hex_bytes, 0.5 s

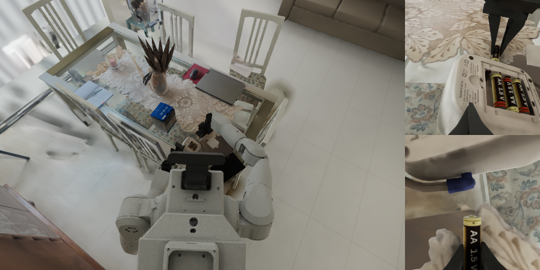R 24 1367 745, -32 92 -22, -76 -11 64, 14. L -103 1308 622, 46 34 82, 87 0 -49, 0. Camera 1387, 2 88 48, 100 -2 0

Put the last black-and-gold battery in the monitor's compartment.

B897E56B86DA70F685EA57FA7F9805800800800FFF
